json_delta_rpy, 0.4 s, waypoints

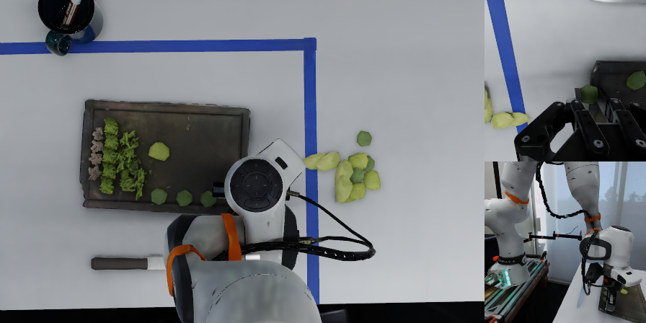R 462 -51 43, -1 1 -100, 19 98 1, 30. Camera 450 -32 1117, 7 -1 -100, -15 -99 0

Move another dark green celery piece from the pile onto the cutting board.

{"arm": {"position": {"x": -8.5, "y": 29.4, "z": -0.7}, "rotation": {"roll": -0.7, "pitch": -0.7, "yaw": -0.7}, "grip": 0.00}}
